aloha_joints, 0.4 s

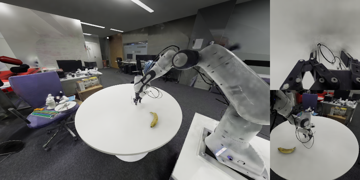R joints -7 50 4 -91 -5 141 -1, 686 -41 11, 0 0 -100, -1 100 0, 63. Camera 168 542 571, 63 -64 -44, -72 -70 0
[-0.121, 0.868, 0.070, -1.587, -0.094, 2.469, -0.024, 0.72]

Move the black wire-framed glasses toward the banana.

[-0.191, 0.812, 0.126, -1.699, -0.152, 2.518, -0.256, 0.55]
